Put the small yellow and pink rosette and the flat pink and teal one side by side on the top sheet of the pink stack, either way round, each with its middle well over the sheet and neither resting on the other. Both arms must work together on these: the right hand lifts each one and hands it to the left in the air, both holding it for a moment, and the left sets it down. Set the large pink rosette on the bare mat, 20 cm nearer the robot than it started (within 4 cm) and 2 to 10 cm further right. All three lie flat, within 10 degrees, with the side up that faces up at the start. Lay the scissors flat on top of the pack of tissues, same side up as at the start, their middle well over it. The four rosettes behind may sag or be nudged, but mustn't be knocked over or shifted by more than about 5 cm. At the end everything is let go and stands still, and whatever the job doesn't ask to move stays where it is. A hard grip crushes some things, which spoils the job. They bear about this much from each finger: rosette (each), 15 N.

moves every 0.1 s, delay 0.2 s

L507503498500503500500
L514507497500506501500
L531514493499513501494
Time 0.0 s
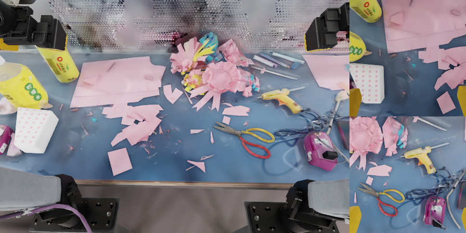C554 R585562340501590544600501497093 L424562345501588548600501495093

L544516489501518502494
L560519485503525503489
L569523483503529504492
L571525485503530504490
L568525487503528503493
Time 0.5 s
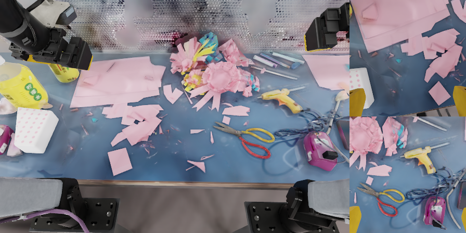C554 R585562340501590544600501497093 L444572340512591540594503466081

L568526489504527502489
L571527489504527501492
L575528489503528501489
L577531490502528501493
L576533492501527501490
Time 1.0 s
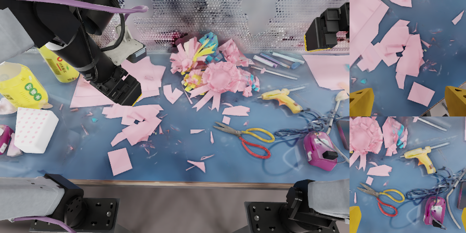C554 R585562340501590544600501497093 L474585332524592530569506428064

L573532491501527501493
L575531490501529500489
L579531488501532500493
L584529487501535499489
L589524487500536497493
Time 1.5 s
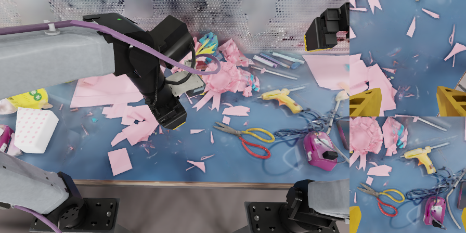C554 R585562340501590544600501497093 L503603326525595516537506407048

L588521486500535496490
L583521484499535496493
L580523481497535497490
L578525479496535499493
L568524479496532500492
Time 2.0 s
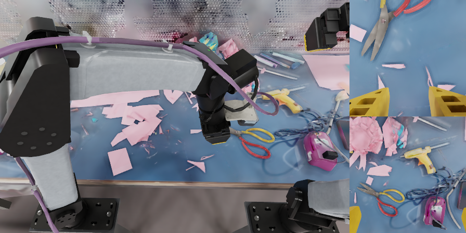C554 R585562340501590544600501497093 L536616321528596503495505400032

L554523477495530502495
L533518478495524504500
L521513481495518504500
L506508484495512504500
L499504486495508504500
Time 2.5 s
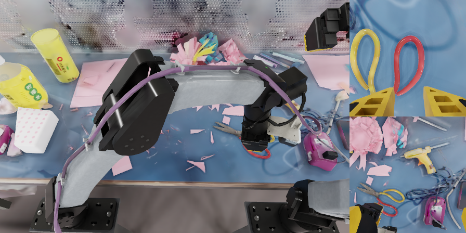C554 R585562340501590544600501497093 L561624318529595495465506407025

L496503488495506503500
L497503489495504503500
L498504489495504502500
L498504490495503502500
L499503491496503502500
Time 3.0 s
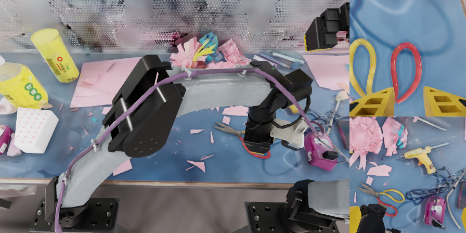C554 R585562340501590544600501497093 L561625317527596493461504408025

L499503493497502502500
L500501495
L499500497
hold
hold
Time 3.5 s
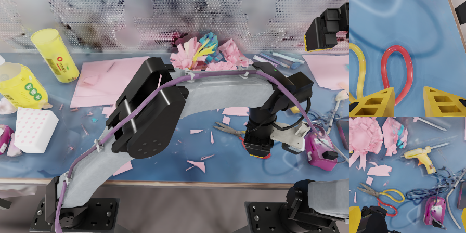C554 R585562340501590544600501497093 L561626314525596488458500409025

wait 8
L501503501
L501506501
L501511500
L501517499
L502521498
L501524498
L502524497
L502523497
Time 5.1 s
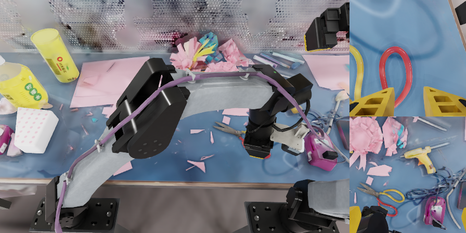C554 R585562340501590544600501497093 L562628314525596488458500409025

L502521498
L502520498
L501519498
L500517498
L499515498
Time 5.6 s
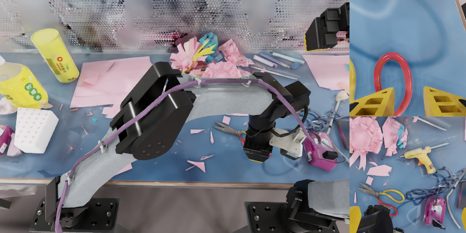C554 R585562340501590544600501497093 L563632314526596488457500410025

L498513499
L498512499
L497512499
L498510499
L499506500
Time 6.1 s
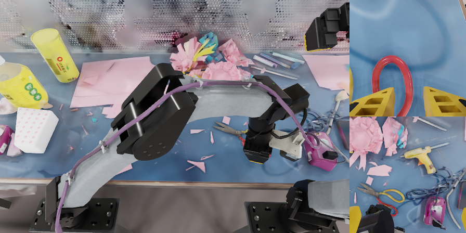C554 R585562340501590544600501497093 L563634313525596488457500410025

L501502500
hold
hold
hold
L498501501
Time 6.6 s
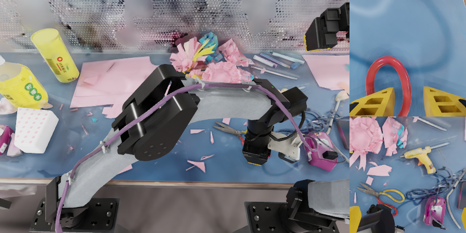C554 R585562340501590544600501497093 L563635313525596488458500409024

L498501501
L498501501
L498501501
L498501501
L498501501
L499501500500499501476
L499501501500499501476
L498501500500499501491
L498501500500499501493
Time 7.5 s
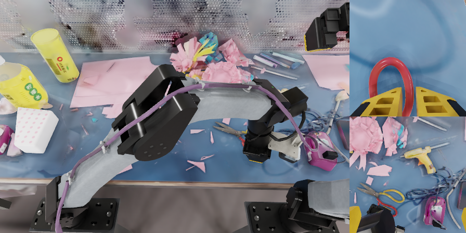C554 R585562340501590544600501497093 L563635313526596488458500409008

L498501500500499501493
L498502500500500501493
L498497500
L498493500
L498483500
L499473500
L494461501500498500493
L492450502
L482448506501494496493
L471443509501490495493
L458443512502486494493
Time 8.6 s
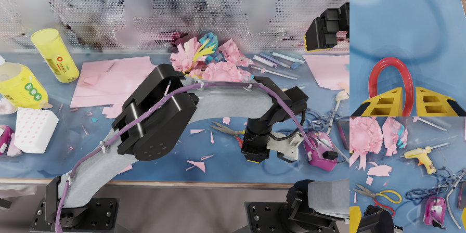C554 R585562340501590544600501497093 L559634312520597487460496408009

L457444519503483490493
L451450524505480489493
L448456526506478488493
L443458527507476488493
L440458528507474487493
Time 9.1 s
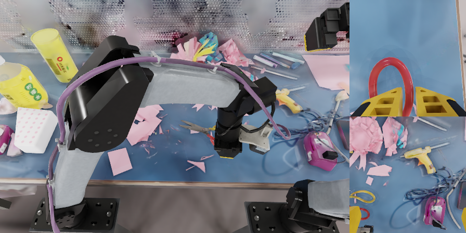C554 R585562340501590544600501497093 L532627314515598489481492402009

L440459529508474487493
L440461528508475488493
L438464528508475490493
L433467527507475491493
L431469525507475492493
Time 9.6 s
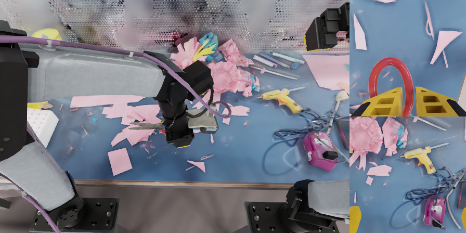C554 R585562340501590544600501497093 L500620321520598499516495401009

L430471522507477494493
R495506502499500500500 L427473519506478495493
R491512504498501500500 L423475517505479496493
R477532510495503501488 L420476516505480497493
R465546515493505501488 L421476514505482497493
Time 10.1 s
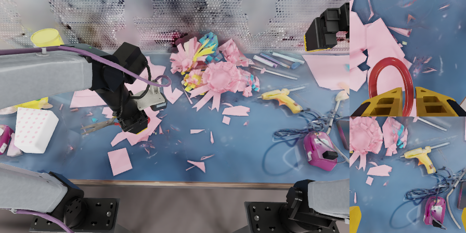C554 R584564341500590543600501498093 L467615331520597511554499416009

R457558520492507501483 L427476512505485497493
R456560525493510500489 L431476511505486496493
R455566530492513500483 L435477514507489497493
R453570532492514500488 L435477520508490497493
R453570531493514500483 L439485523508494498493
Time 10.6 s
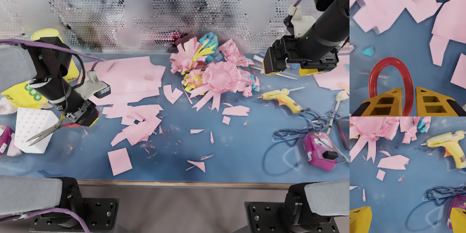C554 R564587345498596528600502498066 L432613333514598515581497442009

R453567530493513501489 L443491523509496498493
R455562528494513501485 L453495522510500499493
R456560526494512501490 L459494524511502500493
R467543521496510500492 L469489526513504502493
R476526518499508501500 L475485526514505502493
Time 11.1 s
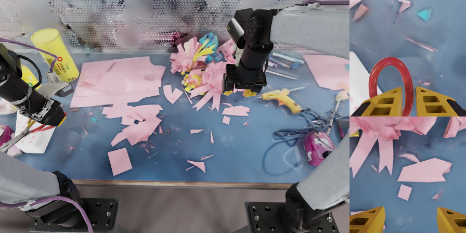C554 R545617354500599512599501488040 L409618334515598513589492456009

R487505515503506501500 L484481524513505502493
R493497511503504501500 L489480522512505502493
R495496506502503500500 L493480520512504502493
R497497504 L494479519511504502493
R497498502 L495479518511504502493
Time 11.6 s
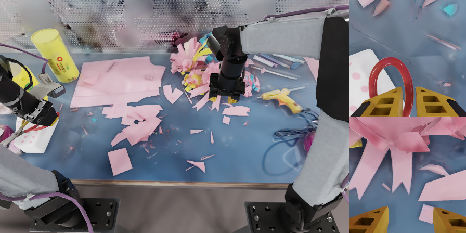C554 R539624358500599511598502482038 L404620337514598515589494455009

R498498502 L495479517511504501493
R499498501 L496482515510503501493
R500500500 L497486510507502501493
L499491505505501501493
R502501499 L499493503503500501493
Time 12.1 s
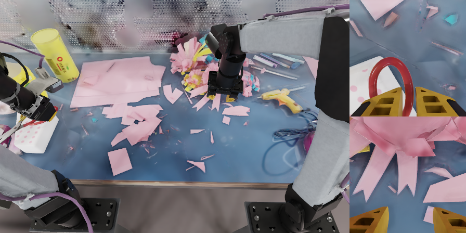C554 R538623359499599512598503481038 L403617340515597521588496452009

R502500499 L499494501
L499497501
hold
R501500498
R501500498
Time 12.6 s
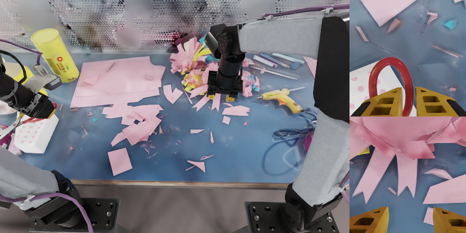C554 R538623359500599513598502480038 L403615341515596523587498451009

R501500498
hold
hold
hold
hold
hold
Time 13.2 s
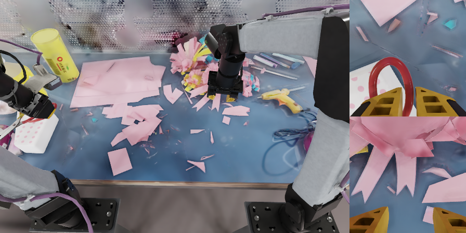C554 R538623359501599512598502480038 L403615341515596524587499451009

R499504501 L499503500
R499508502 L499506501
R497518503 L499512501
R496527505 L500519501
R496528504 L501523499499500500493
R497526503 L504527496
R498521501 L505525494496500498493
R498518502 L504521494496500498493
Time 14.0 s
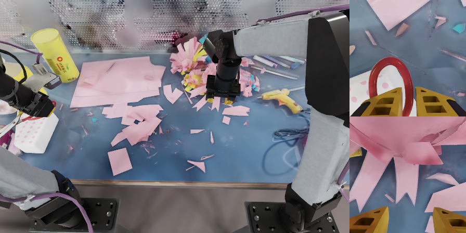C554 R538630359501599510598501481038 L402616343512595527587503451009

R499518501 L503519494496500498493
R499519500 L504519493495500497493
R500517499 L506519492495500497515
R500515498 L506519492494500497515
R501512498 L506519491494500497512
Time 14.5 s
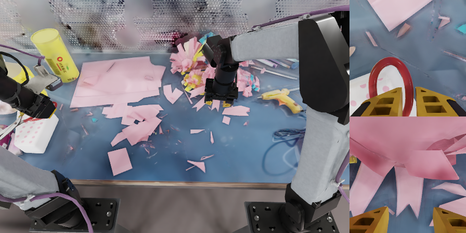C554 R537633361501599511598501481038 L402617344511595529587505451010

R501510498 L506517490494500496500
R501510497 L504508491495500497500
R501510496 L502498494497500498500
R501510496 L501482493
R501508497 L501469492
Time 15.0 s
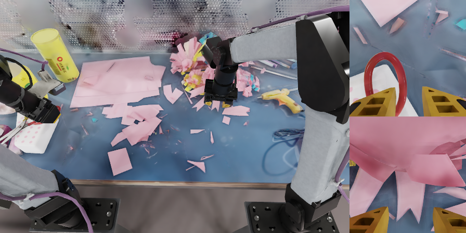C554 R537634361501599512598502481038 L403621342513596526587501451022

R500504499 L506452491
R499502500 L510439491
R500502499 L514443491
L517454490
L516473489
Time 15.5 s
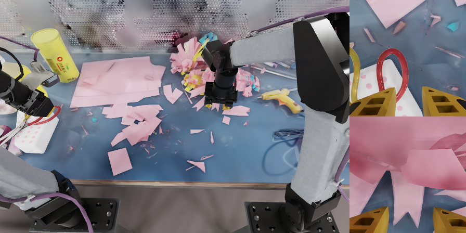C554 R537636360501599511598501481038 L402608342513596527588502452022

L512484490497500499500
L506487492
L504486495
L503486496
L503486496
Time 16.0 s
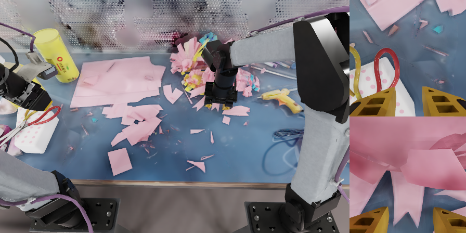C554 R537636360501599511598501481038 L406605341515596524587499451022

L502487497
L501491498
L500497499
hold
hold
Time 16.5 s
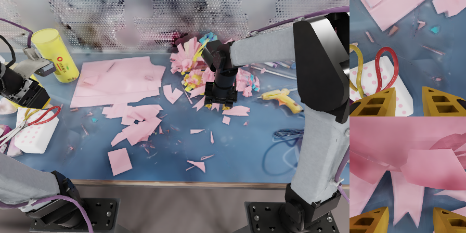C554 R537636360501599511598501481038 L406601340514596525587500451022

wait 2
R500501499500500500495
R500501499500500500495
R500501499499500500495
R500501499499500500495
R500501499499500500495
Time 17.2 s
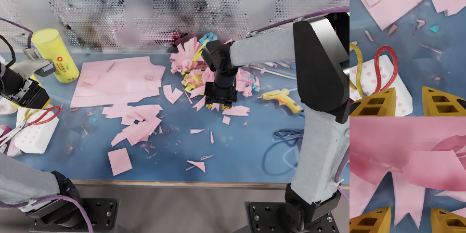C554 R537636361501599512598501481033 L406601339513596524587500451022

R500501498499500500495
R500501498499500500495
hold
hold
hold
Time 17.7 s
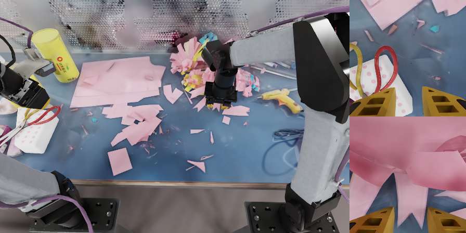C554 R537636361501599512598501481027 L406601339513596524587500451022

R500497499
R500493499
R500481500
R500470500
R503459491
R505449484
R511449465503501502500
R516453448505502503500
R523467427503503502500
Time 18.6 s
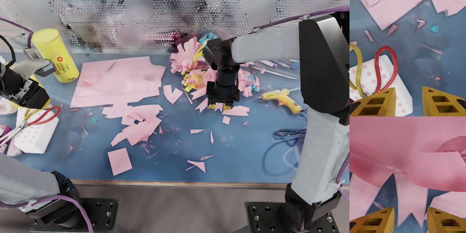C554 R539630356502600509598500481027 L406601339513596524587500451022

R525478419502503501500
R526487420502503501500
R526492422503504502500
R522500437503504502500
R517507449503503501500
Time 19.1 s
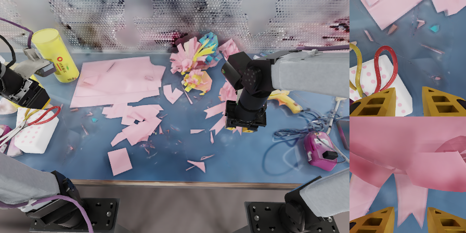C554 R550625323502600509598500479027 L406601339514596524587500451022

R510509469502503501500
R506508482503502501500
R502500496504502501500
R499495503506501502500
R497491508507501502500
